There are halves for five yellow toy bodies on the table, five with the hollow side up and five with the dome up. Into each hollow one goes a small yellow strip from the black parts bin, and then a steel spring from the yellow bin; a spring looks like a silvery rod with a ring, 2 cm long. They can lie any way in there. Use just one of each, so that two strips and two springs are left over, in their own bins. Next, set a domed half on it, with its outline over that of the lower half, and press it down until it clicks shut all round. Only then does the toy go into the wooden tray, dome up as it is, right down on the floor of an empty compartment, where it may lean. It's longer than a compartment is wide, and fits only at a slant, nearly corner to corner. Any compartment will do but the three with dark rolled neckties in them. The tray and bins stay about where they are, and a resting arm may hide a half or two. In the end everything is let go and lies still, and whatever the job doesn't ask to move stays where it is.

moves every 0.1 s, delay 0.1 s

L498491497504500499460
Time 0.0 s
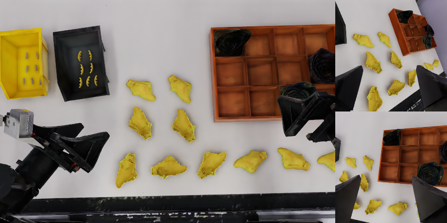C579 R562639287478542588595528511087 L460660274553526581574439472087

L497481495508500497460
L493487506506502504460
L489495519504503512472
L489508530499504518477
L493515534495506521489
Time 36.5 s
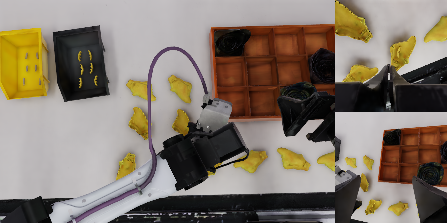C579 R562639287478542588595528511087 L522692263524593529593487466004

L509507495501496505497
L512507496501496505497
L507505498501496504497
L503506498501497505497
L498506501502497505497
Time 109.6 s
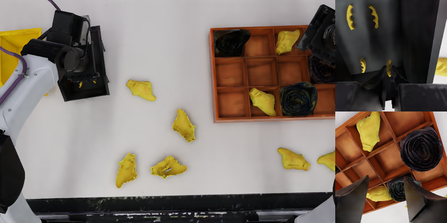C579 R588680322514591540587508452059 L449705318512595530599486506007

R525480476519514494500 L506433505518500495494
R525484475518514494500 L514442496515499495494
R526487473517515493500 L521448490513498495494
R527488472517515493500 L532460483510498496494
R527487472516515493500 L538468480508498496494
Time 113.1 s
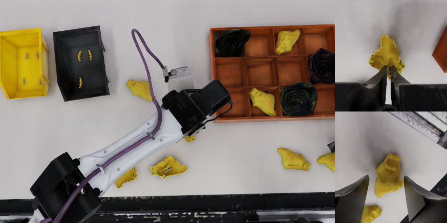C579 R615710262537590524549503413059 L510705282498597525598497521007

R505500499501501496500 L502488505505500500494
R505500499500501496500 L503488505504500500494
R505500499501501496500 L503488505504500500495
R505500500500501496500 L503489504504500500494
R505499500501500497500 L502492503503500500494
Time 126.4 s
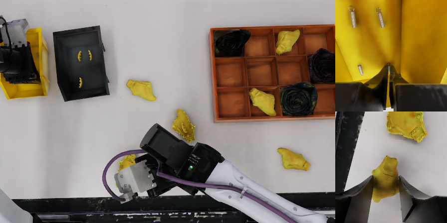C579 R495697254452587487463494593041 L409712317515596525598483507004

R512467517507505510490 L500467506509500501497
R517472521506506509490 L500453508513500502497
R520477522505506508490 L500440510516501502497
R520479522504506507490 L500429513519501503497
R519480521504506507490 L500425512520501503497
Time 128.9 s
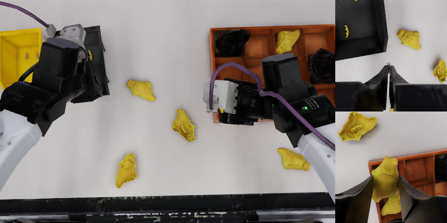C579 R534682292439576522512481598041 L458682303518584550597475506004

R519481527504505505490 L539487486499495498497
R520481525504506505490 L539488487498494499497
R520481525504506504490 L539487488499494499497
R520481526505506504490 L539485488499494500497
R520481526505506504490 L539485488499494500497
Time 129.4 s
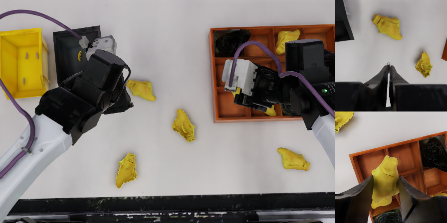C579 R543680302440574529523482596041 L476684296519587546596474510004

R521482526504506505490 L539485488499494500497
R521482527504506505490 L538486488498494501497
R521484527504506505490 L537487486498495502497
R521485526503506505490 L537487486498495502497
R520489525502507505490 L536491485498495503497
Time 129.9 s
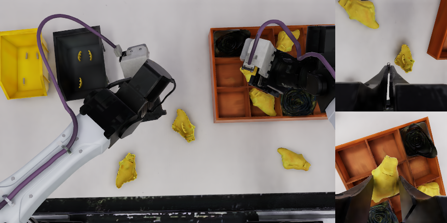C579 R551679310441573534531482593041 L492685292518589542596475513004

R521492526501507505490 L535494485497495504497
R519498524500507505490 L531501487497495506497
R517502523499506505490 L528507487496495508497
R512506519498505505490 L518513489496496509497
R508505516498503504490 L510513492497496509497
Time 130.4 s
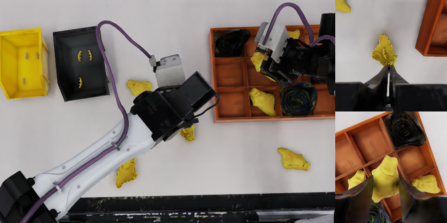C579 R559683318442573536540487591041 L509691286512593535597481518004

R505502514499503504490 L503510495498497509497
R503495511501502503490 L500498499500498506497
R503493509502502503490 L499494500501499505497
R502493509502501503490 L498493500502500504497
R502494509502501503490 L498494500502500504497
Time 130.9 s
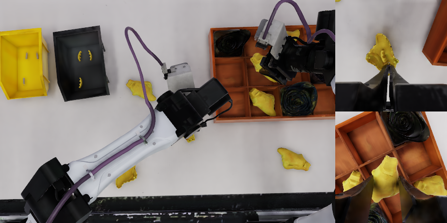C579 R560689320442574533542493590041 L511700284503596529597490521004

R502496509501501503490 L498495500502500504497
R503494508502501503490 L498495500501500504497
R503492509502501503490 L499494501501500503497
R502492509502501503490 L499494501501501503497
R502492509502501502490 L499493501502501503497
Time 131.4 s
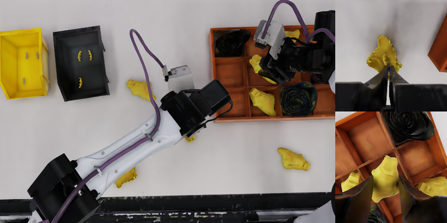C579 R560692320441575531542496590041 L511705283500596527597494522004

R502491507502501502490 L499489501502501502497
R501489507503501502490 L500487502503501502497
R501487507503501502490 L500485502503501501497
R502488507503501502490 L500485502503501501497
R501487507503501502490 L500485502503501501497
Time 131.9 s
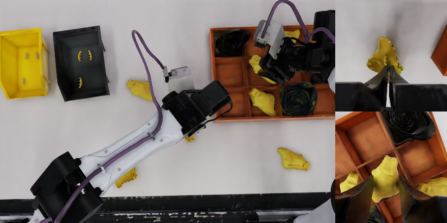C579 R560693320441575530542497590041 L511706283499596526597495522004

R501489507503501502490 L500485502503501501497
R501492504 L500486502
R500496501 L500488501
R500497500 L499492500
R500497500 L498494500
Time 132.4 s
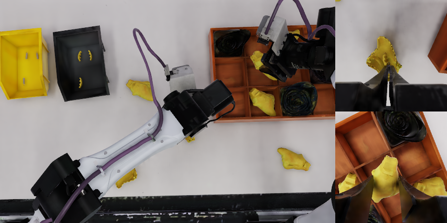C579 R560691322440573532543496590041 L511704284498596528598496522004

R500498500 L499495500
R500498500 L500496500
R500498501 L501496501
R500498500 L501496501
R500498500 L501496501
L501496501
R500498500 L501496500
L501497500
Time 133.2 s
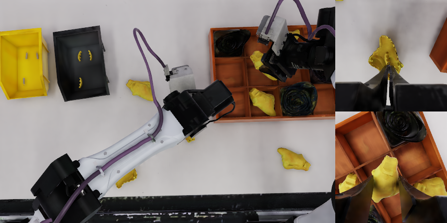C579 R560691322440573532543496590041 L510703283497596528598497522004

L501498500
hold
L500502500
L500502500
L500502500
L500502500
L500502500
L500502500
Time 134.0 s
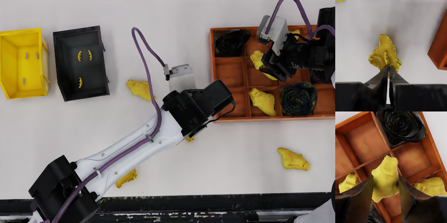C579 R560690322440573533543496590041 L511702284498596529598496521004

L501502500
L500502500
L500502500
R500509499498500500490 L500502500
R499517498495500501490 L500502500
R499521499494500501490 L500502500
R499526499493500501490 L500502500
R501529496492500500490 L500502499
R503528493491500498490 L500502499
R504527493491500497490 L500502499
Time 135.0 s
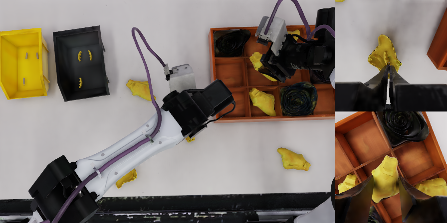C579 R560693322440573531543498590041 L511702284498596529598496521004

R505527492491500496490 L500502499
R505531493490500497490 L500502499
R504531494491500498490
R503530496491500498490
R503527497493500498490
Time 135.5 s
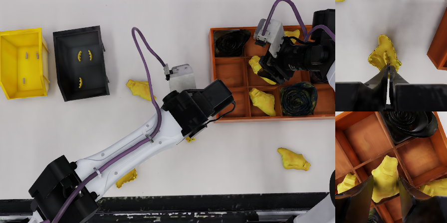C579 R561697321440575528544502590041 L511702284498596529598495521004

R502520500495500499490
R500514502497500500490
R500512502
R500513502
R500513502
R501513502
R500513502
R500513502
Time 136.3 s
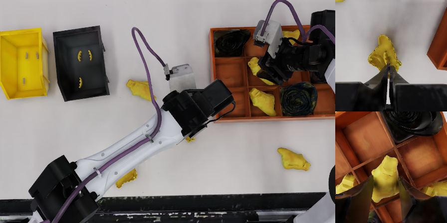C579 R561699320440576526544503590041 L511702284498596529598495521004

R500512501
R500508500
R500503501
hold
R501499501
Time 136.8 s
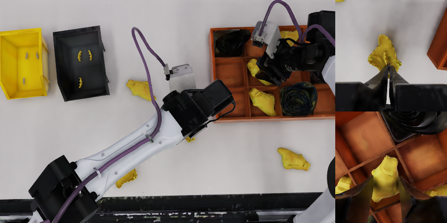C579 R561702321440576524544506590041 L511702284498596529598495521004

hold
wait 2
R500502499500500500514 L498507500499500502497
R499504498500500500508 L496514500498500503497
R499504499500500500508 L496516500497500504497
R499504497 L496514500498500503497
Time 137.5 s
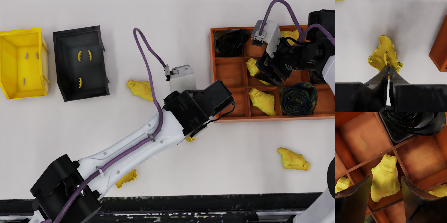C579 R561702321440576525544505590050 L511703283497596529598497521004

R500496497501500500500 L497508501498500502514
R500489498503500500500 L498501502499500501507
R500478499506500499500 L498499502500500500506
R500467500509500499500 L498499502
R501456498512500498500 L500489503502500498500
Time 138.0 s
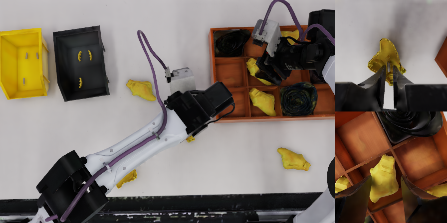C579 R561701322440576526544504590049 L510707283494596526598500521011

R502449496513500497500 L502479503503500496500
R503453488512500496510 L497467507505501494500
R505460480511499494510 L492455512507502492500
R508472470508499492508 L481450518508503492510
R511478465507498490500 L474449524509503492510
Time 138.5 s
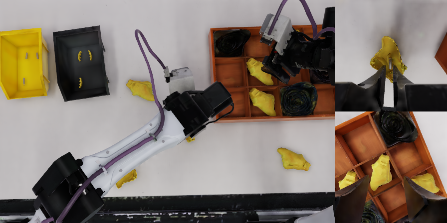C579 R561684321442572538544488589058 L509704283496596528598498520012

R515485461505499488500 L466457528509504494508
R518491459504499487500 L463467528508505497500
R519497456502499486500 L463475526508506499500
R519502456501499486500 L464477526508507499500
R519504456501499486500 L463477526508507499500
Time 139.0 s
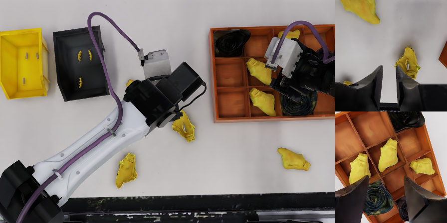C579 R565678310450575543540476588059 L497694290500594533598494518021

R519506456501500486500 L463475528509507499500
R520506456502500485500 L463474528509507500500
R520506456502500485500 L463474527510507500500
R520506457501500485500 L463475526509507501500
R521506457499501485500 L462476526509507501500
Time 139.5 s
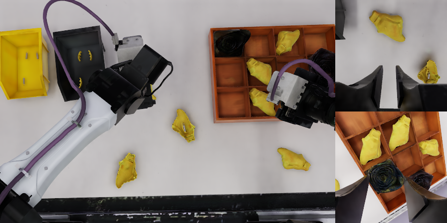C579 R572678295462579548535465587059 L480691299498593538599497512021

R520508457495501486500 L462476526510507502500
R520510455491501486500 L461477526510507502500
R520514454487501487500 L461476525510507503500
R519518452484500488500 L462475526510507503500
R518523451482500489500 L462476526510507504500
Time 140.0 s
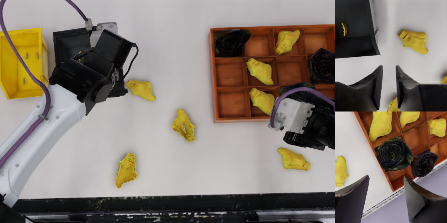C579 R578677283475585547530461587059 L464687306496590542600501507021

R516526450481500490500 L461477526510507504500
R513531452481499492500 L460482525508507505500
R511534455481499494500 L460485526507507505500
R508538461482499496500 L463495524504506506500
R506541467484499497500 L467505523502506506500
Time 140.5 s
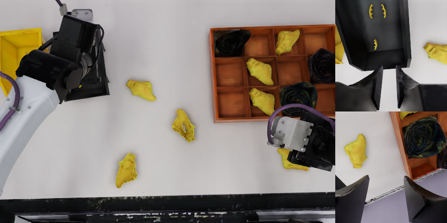C579 R583684271484593533528472592059 L450685313492589546600507503021

R503544474485499498500 L477519518498506506500
R503545479487499499500 L485532515494505506500
R503542486490499500500 L493537509492504505500
R502536490492499500500 L497532507493503503500
R502530491494499500500 L498521507496502501500
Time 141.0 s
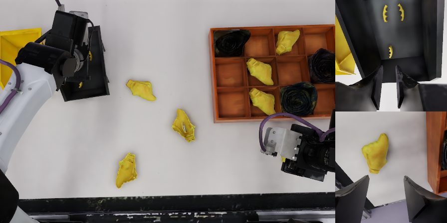C579 R584699263484598516527489596059 L440697315486592537599516497021

R502521493496499499500 L499508509
R502518491496499499500 L499504509501501500500
R502517491496499499500 L498504509501500500500
R501518489495499500500 L498506509
R500518487494499500500 L498507508501500500500
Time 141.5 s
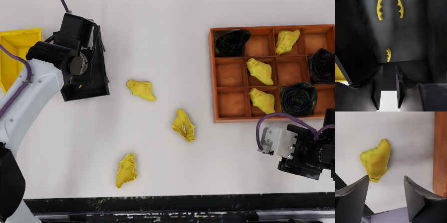C579 R584705263484598513527492596059 L440704314485594531598517495021

R500516488494500500500 L498505509501500500500
R501515488495500500500 L498504508
R500515487495500500500 L497505507500500500500
R500515486495500500500 L497504507
R500513487495500499500 L498502507
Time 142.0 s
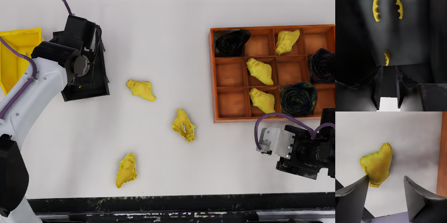C579 R584708263483598511527494596059 L440707314485595528598518494021

R500513487495500499500 L498499508
R500513486495500500500 L498496509
R500513486495500500500 L498496509
R500513487495499500500 L498496508
R500513486495499500500 L498496508
R500513487495499499500 L500497507
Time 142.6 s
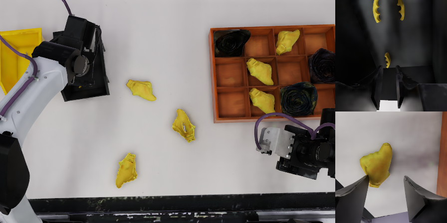C579 R584708263483598511527494596059 L439708314484595528598518494021

R500513487495499500500 L501497505
R500513486495500500500 L502497504
R500513487495499500500 L502497503
R500513487495499500500 L501498501
R500513487495499499500
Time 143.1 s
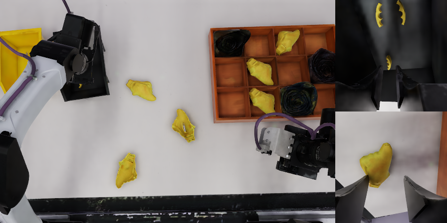C579 R584708263483598511527494596059 L439708316485594529598517494021

R500513487495499499500
R500513487495500500500
R500513486495500500500 L499508497497499501500
R500513487495499499500 L499516495495498502500
R500513487495499499500 L498521493494498502500
R500513487495500500500 L498522492493498502500
R500513487495500500500 L498516492495498502500
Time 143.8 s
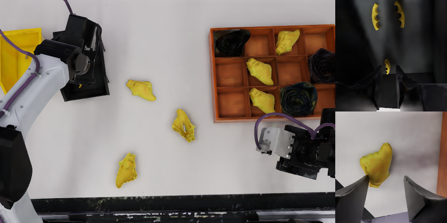C579 R584708263483598511527494596059 L439711316484595526598518494021

R500513487495499500500 L498515492495498502500
R500513487495499499500 L498514492496498502479
R500513487495499499500 L498514492496498502479
R500513487495499500500 L497514492496498502488
R500513487495500500500 L496513492496498503494
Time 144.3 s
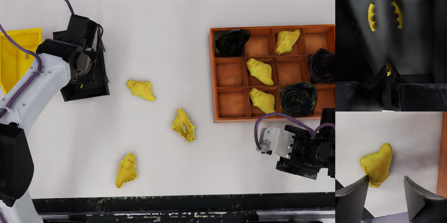C579 R584708263483598511527494596059 L440712316485596525598517494007

R500513487495499499500 L496513492496498503494
R500512487495499499500 L496513492496498503494
R500513487495500500500 L496513492496498502494
R500513487495500500500 L496513492496498502494
R500513487495499500500 L497498496500498501494
R500513487495499499500 L498483500504499500494
R500513487495499499500 L498482501505499500494
R500512487495500499500 L498469503508498499494
R500512487495500500500 L499456505512498497494
R501513487495500500500 L501443505515499496494
R500513487495500499500 L503437502516499495494
R500512487495499499500 L508446489514499494494
R500512487495499499500 L513460475511499494494
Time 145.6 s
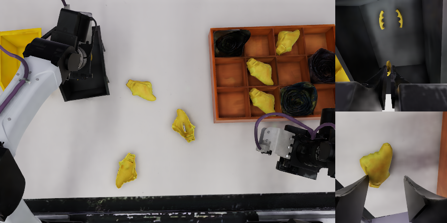C579 R584708263483598511527494596059 L440699318488592537599515496007

R501512487495500500500 L517476462507499493494
R500512487495500500500 L523484459505499492494
R500512487495499499500 L525488460504499491494
R500512487495499499500 L525491462504498490494
R500512487495499499500 L525493461503498490494
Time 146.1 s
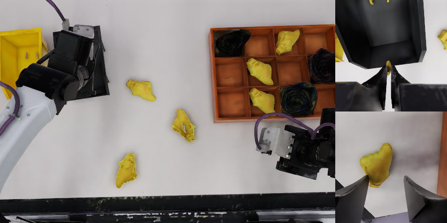C579 R584708263483598511527494596059 L447693305493591542599510496007

R500512487495499499500 L525495461503498490494
R500512487495499500500 L525495461502498490494
R501512487495500499500 L524496460502498490494
R500512487495499499500 L524496460501498490494
R500512487495499499500 L524497459501498490494
